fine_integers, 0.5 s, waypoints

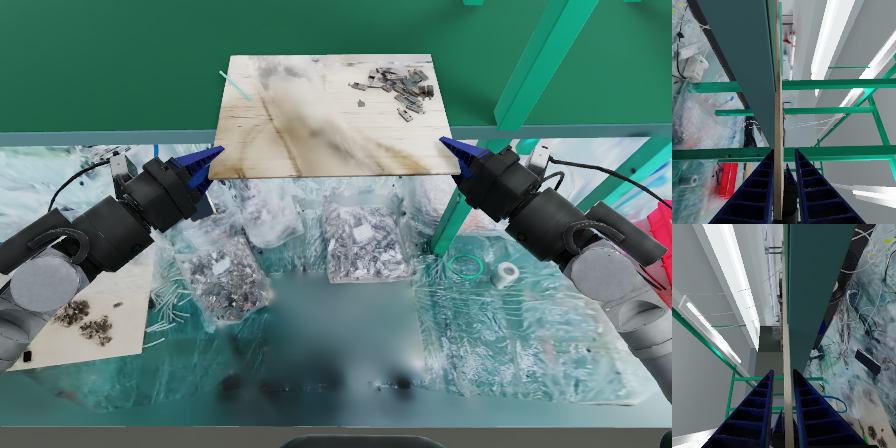R 567 -186 517, 81 58 1, 0 1 -100, 21. L 541 178 520, 78 -63 1, -1 1 100, 21. Camera 150 -2 984, 50 -1 -87, 0 -100 1
56670,-18625,51701,-14304,7411,-7351,2130,54058,17825,51983,14427,6895,6922,2123

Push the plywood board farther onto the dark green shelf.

48354,-18146,51431,-14242,7947,-7897,0,47341,16688,51509,14032,8381,8368,0
